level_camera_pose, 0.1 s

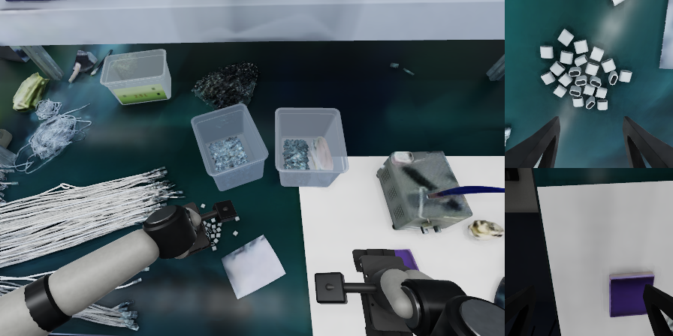R 189 520 25, -2 100 -5, 4 5 100, 89. L -159 623 161, 0 100 2, 41 2 -91, 53. Camera 669, -3 87 49, 100 3 0
R547630256498600495504505600089 L460656290500600502541502409053

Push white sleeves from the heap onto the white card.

L460658290500600501541501409052
